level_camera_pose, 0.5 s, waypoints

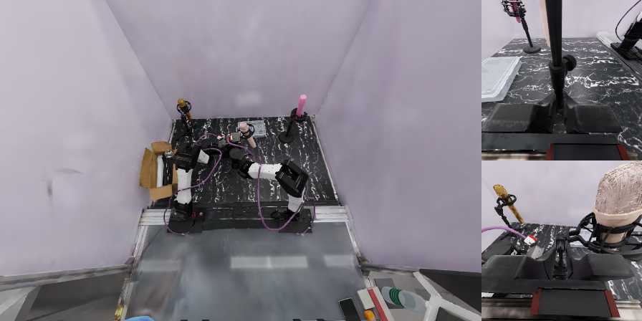R -58 747 571, -13 -3 99, 99 0 13, 24. L -49 900 578, 100 -1 -1, -1 2 -100, 13. Camera 977, -2 87 50, 100 2 0
R485687393487497599599500513024 L488725395600499499499502400013

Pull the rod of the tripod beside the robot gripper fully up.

R484684393486493599599508515000 L487732391600501499499495400000
